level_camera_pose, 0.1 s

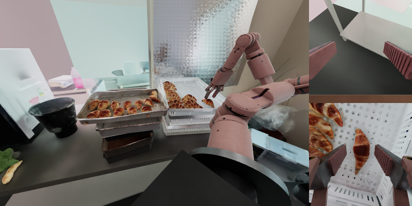R 366 302 628, -8 96 28, 96 0 28, 53. L -731 740 34, -53 68 50, 69 2 72, 81. Base. Head -44 29. Camera 567, 0 49 87, 100 0 0
R592575407492596528596500528053 L317685258447568550569502572081 B500500500 E500500

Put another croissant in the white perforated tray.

R592576407492596528596500528055 L317685258447568550569501572081
